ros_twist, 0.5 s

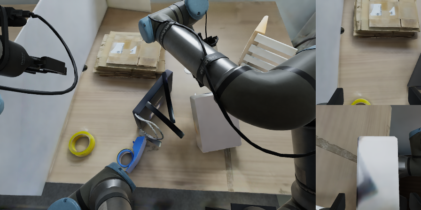R 486 -118 178, -69 -46 -56, -56 -15 81, 87. L 371 361 403, 45 -3 -89, -2 -100 2, 87. Camera 78 20 791, 46 7 -89, 7 -100 -4

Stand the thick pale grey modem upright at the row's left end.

right_twist: {linear: {x: -0.071, y: -0.044, z: -0.055}, angular: {x: 0.00, y: 0.00, z: 0.00}}
right_gripper: {position: 0.087}
left_twist: {linear: {x: 0.000, y: 0.000, z: 0.000}, angular: {x: 0.00, y: 0.00, z: 0.00}}
left_gripper: {position: 0.087}
